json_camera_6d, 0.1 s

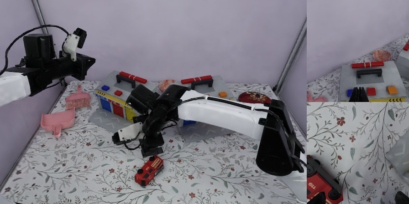R -38 137 699, -33 57 75, -28 -82 50, 86. L -213 -141 711, 51 -33 80, 83 43 -35, 0. Camera 657, -1 -77 -64
{"right": {"position": [-0.038, 0.137, 0.699], "rotation": [-0.900, 0.042, -0.433, -0.281, -0.817, 0.503], "gripper": 0.086}, "left": {"position": [-0.213, -0.141, 0.711], "rotation": [0.226, -0.843, -0.489, 0.833, 0.427, -0.351], "gripper": 0.000}}

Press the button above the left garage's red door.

{"right": {"position": [-0.012, 0.157, 0.644], "rotation": [-0.732, 0.445, -0.516, -0.663, -0.641, 0.387], "gripper": 0.086}, "left": {"position": [-0.203, -0.072, 0.760], "rotation": [0.290, -0.947, -0.140, 0.863, 0.322, -0.389], "gripper": 0.000}}
